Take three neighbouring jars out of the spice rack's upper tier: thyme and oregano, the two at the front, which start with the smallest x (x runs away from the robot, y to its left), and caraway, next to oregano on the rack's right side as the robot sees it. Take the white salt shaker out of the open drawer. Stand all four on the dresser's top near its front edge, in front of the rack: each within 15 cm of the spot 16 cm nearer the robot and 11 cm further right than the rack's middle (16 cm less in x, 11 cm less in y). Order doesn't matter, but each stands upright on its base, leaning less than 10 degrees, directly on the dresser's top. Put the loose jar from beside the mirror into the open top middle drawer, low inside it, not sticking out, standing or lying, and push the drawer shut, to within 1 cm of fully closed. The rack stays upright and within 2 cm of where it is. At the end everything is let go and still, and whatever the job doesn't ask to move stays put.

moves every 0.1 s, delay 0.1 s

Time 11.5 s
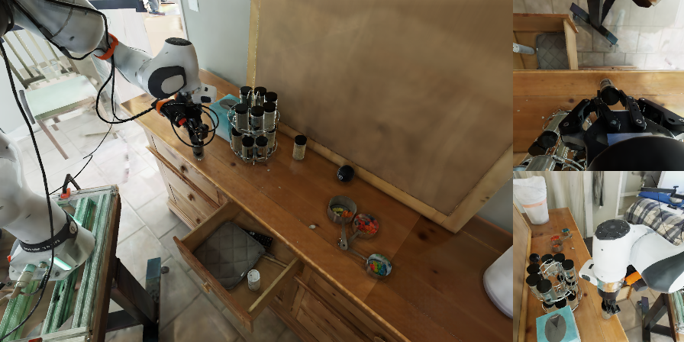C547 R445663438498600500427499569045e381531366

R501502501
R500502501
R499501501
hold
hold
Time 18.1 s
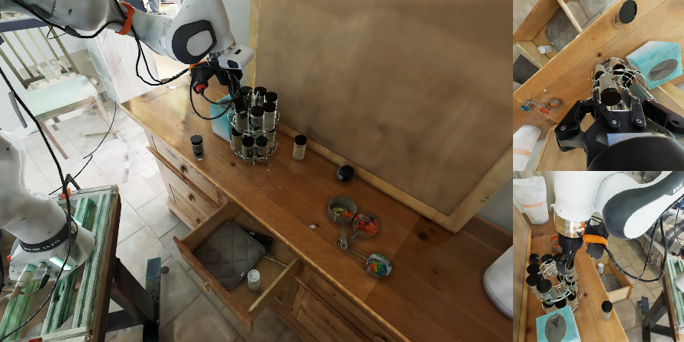C547 R488629435525597505478500597060e383530362

R499498499
R499498499
R499498499
hold
hold
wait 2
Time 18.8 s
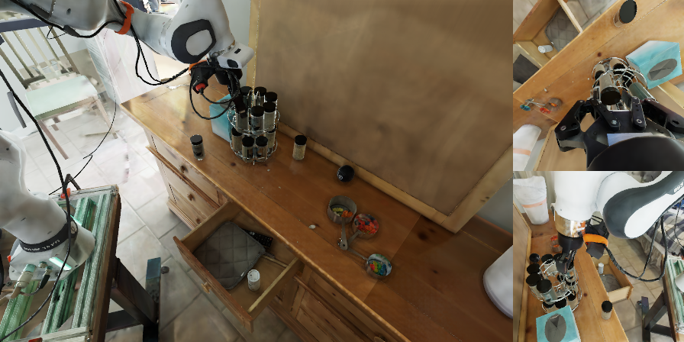C547 R488629435525597505478500597060e382530362

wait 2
R499500500500500500460
R499501500500500500460
R499500501500500500460
R500500501500500500460
R500500501500500500460
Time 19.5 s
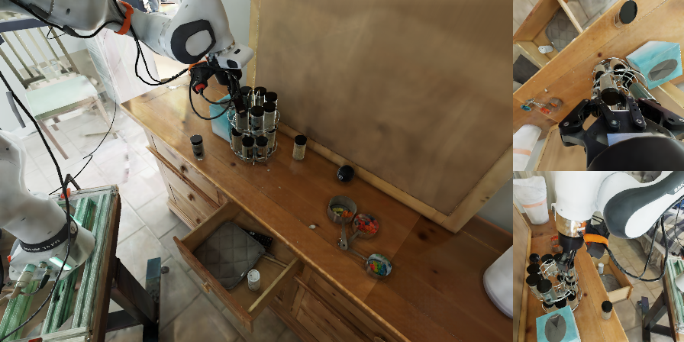C547 R488629435525597505478500597044e382530361

R500499501500500500460
R500491501500500500460
R500482501
R500467501500499500490
R499455501
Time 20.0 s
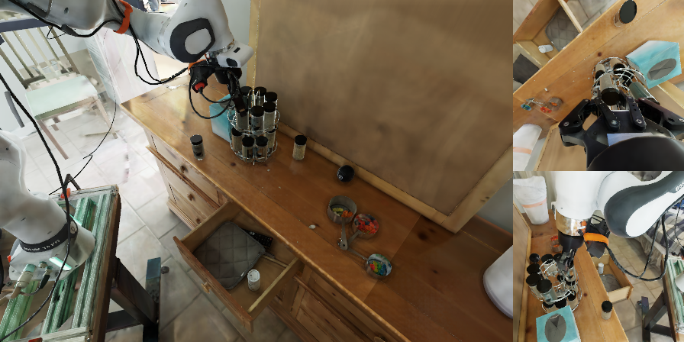C547 R488626435526596506478500598044e380529360

R486450496500494501490
R472450492500490502490
R460466486499488502490
R453483482499488501490
R449497480499488501490
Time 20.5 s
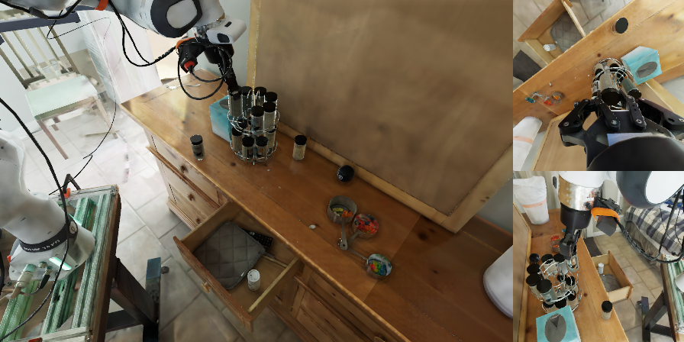C547 R481610433525596508471499596044e370527356

R460503484499491501490
R465512486499491500490
R468520489500490500490
R467527490501489499490
R474535493501488499490
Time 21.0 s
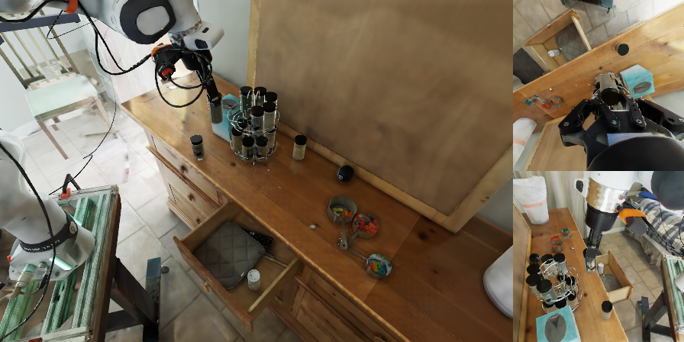C547 R468615427523597508463501593044e360525352

R482540495501488499490
R488543498502488499490
R494530501502491499490
R499531503502491499490
R503534506502490499490
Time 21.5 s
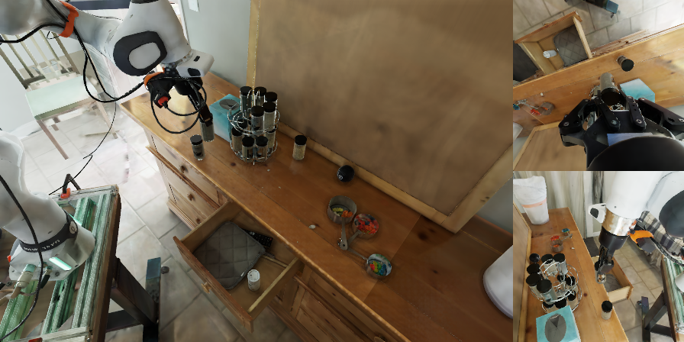C547 R460630424522597511453501588044e357525350

R504541508502489499490
R505533508501491500490
R505536509501494500490
R507538510501496500490
R507538510501496499490
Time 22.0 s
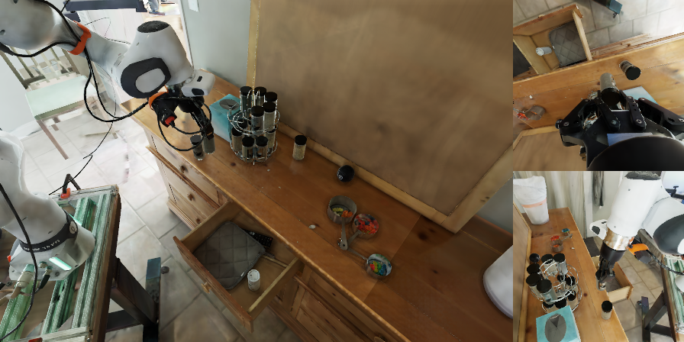C547 R460643424521597513447500585044e363526353

R507539509501496499490
R508536508500497499490
R508530507
R509524507
R509520506
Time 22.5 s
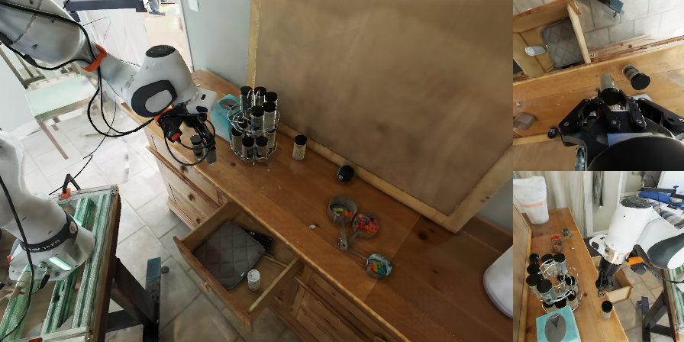C547 R460656425520597514445500584044e372527357

R509516506
R508511505
R508510505
R508509504
R508509504
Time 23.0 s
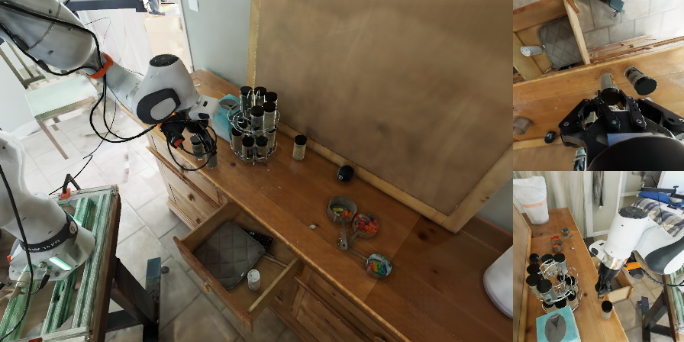C547 R460662425520597514445500584044e376528359

R508510504
R507510504
R507508504
R507505504
R507503504
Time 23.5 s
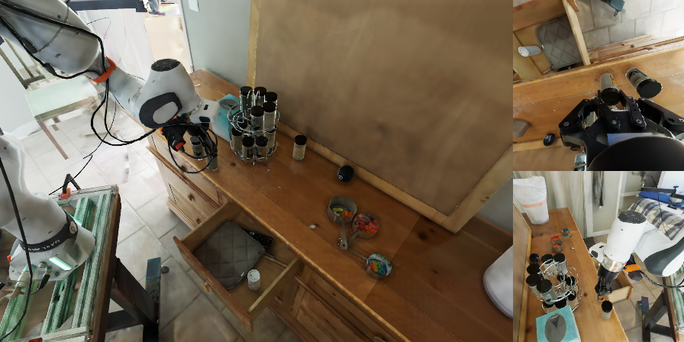C547 R460664425520597513445500584044e378529360

R507501504
R507501504
R506501504
R505501504
R504500503
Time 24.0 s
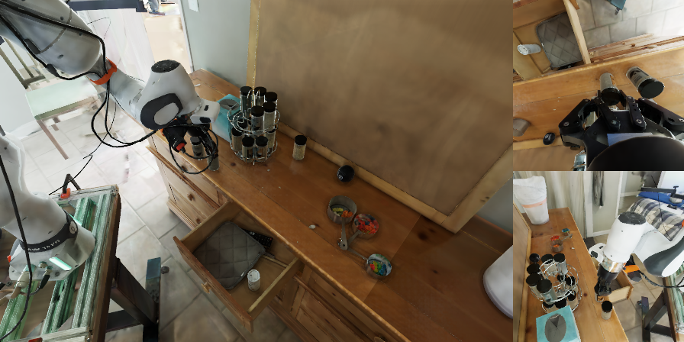C547 R461665425521597514445500583044e379529361

R503500503
R502500502
hold
hold
hold
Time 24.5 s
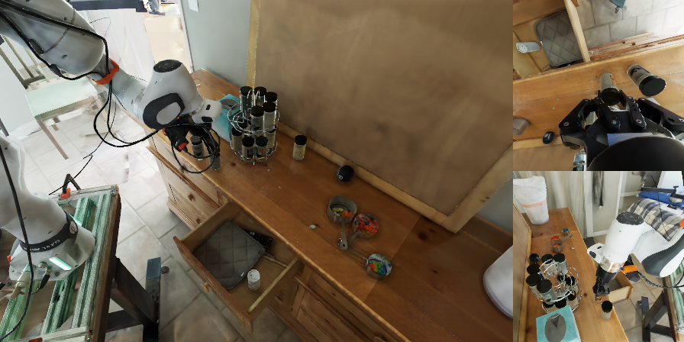C547 R462665426522597514445500583044e380529361

hold
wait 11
R499500499500500500516
R499500499500500500516
R499499499500500500516
R499499499500500500511
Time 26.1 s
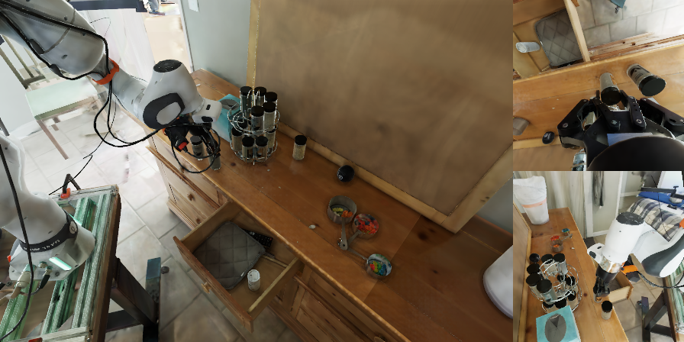C547 R462665427521597514444500583058e380529361

R496488497
R494478495
R493457495500496500500
R493439495501492500500
R493424496501489500500
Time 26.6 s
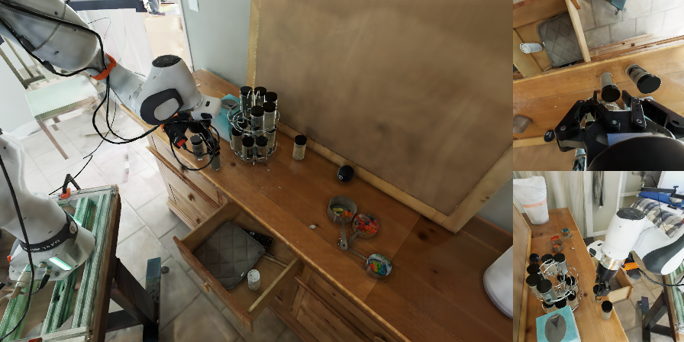C547 R462660426521597514444500583060e376528359

R493416497501487499500
R497414497501486499500
R501415497501485499500
R513421499501485500500
R525427502502485500500
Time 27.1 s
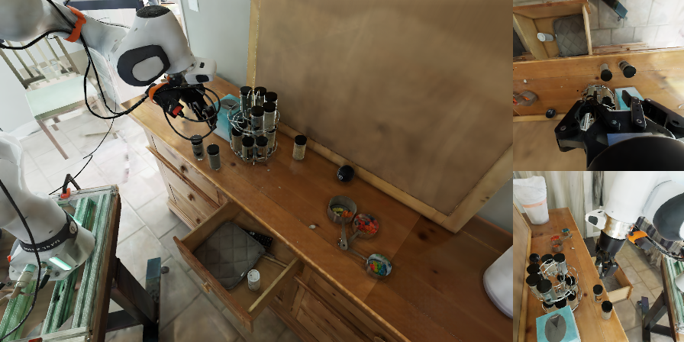C547 R461630424519597516432501573060e360525350

R545449507502484501500
R561470511502484501500
R571493514501485502500
R577508517501485503500
R572515518501487503500
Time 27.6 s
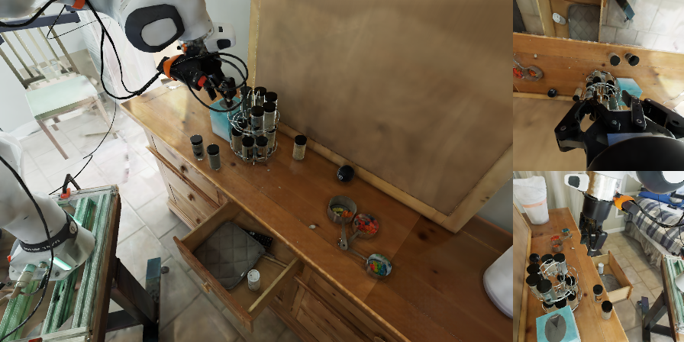C547 R477612424518596520420502560060e364526350

R567514517501488502500
R553510515501491502500
R541505513501492501500
R527501510502495501500
R517499507502496501500
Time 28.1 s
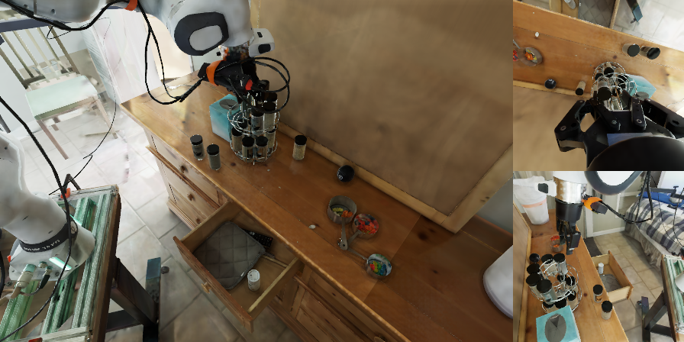C547 R496617428514597520414502550060e382530359

R511499505502498501500
R508499504502498501500
R507500503
R506501503
R506501502
